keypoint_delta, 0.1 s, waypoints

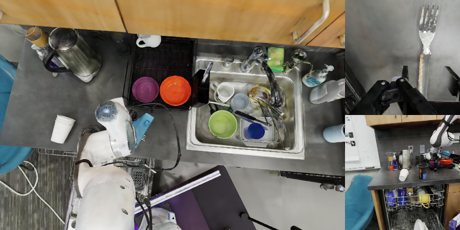R -197 943 140, 0 100 0, -50 0 -87, 52. Camera 1123, 0 98 21, 100 0 0

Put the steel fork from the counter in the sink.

R490512500502500504498500496
